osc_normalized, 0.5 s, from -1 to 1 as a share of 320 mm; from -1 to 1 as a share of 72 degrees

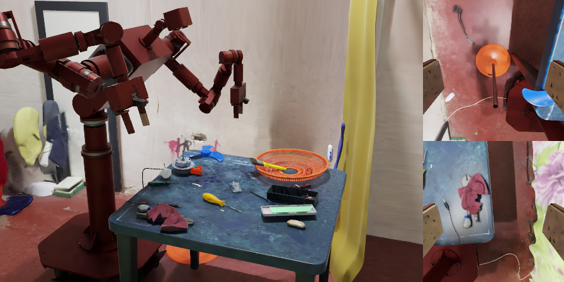R 289 -489 389, 31 -2 -95, -9 -100 -1, 74. L 343 419 180, 2 -1 -100, 4 -100 1, 74. Camera 960 -1679 830, -32 88 -34, 94 34 0

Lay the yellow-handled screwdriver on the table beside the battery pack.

[0.328, 0.081, -0.147, -0.101, 0.021, -0.178, -1.00, 0.000, 0.000, 0.000, 0.000, 0.000, 0.000, -1.00]
